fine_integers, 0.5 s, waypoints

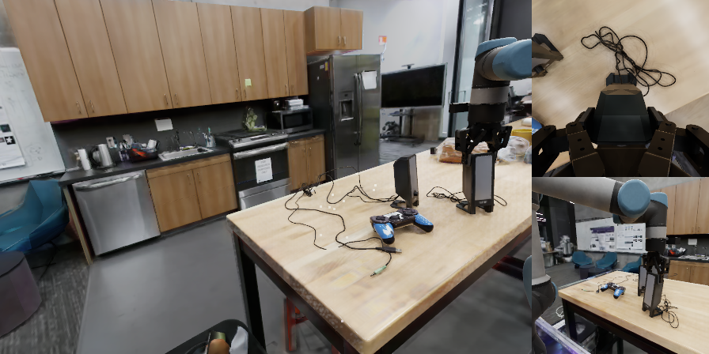R 445 -209 154, 0 0 -100, -32 -95 0, 58. Camera -13 577 383, 91 -30 -30, -35 -93 -10
44544,-20894,15439,-30969,5082,-5,5762

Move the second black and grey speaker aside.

44466,-20957,15661,-30975,5081,-18,8467
